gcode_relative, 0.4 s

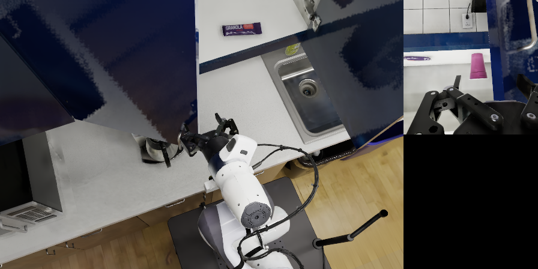R 311 82 770, 89 4 -46, -3 100 3, 88. Camera -46 209 1693, 32 -12 -94, -34 -94 0

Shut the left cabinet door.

G91 G1 X41.4 Y-22.9 Z-0.1 A-0.4 B0.4 C-2.1 S88.0
